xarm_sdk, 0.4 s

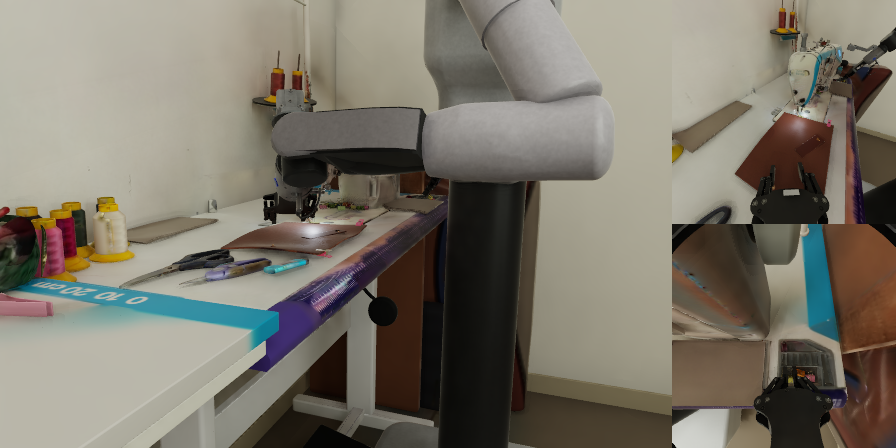R 228 -593 19, 56 -1 -83, -1 -100 0, 7. L 309 135 59, 44 -75 -50, -86 -50 0, 43. Camera -122 987 224, 37 -91 -19, -93 -37 0
right.set_servo_cartesian([228.2, -593.4, 18.9, 179.8, -34.0, -0.4])
right.set_gripper_position(88)
left.set_servo_cartesian([309.2, 134.9, 59.3, -179.8, -59.9, -59.9])
left.set_gripper_position(522)

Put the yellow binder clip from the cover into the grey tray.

right.set_servo_cartesian([226.4, -593.2, 11.0, 179.8, -33.9, -0.8])
right.set_gripper_position(0)
left.set_servo_cartesian([309.0, 134.9, 59.1, -179.7, -59.9, -60.0])
left.set_gripper_position(529)
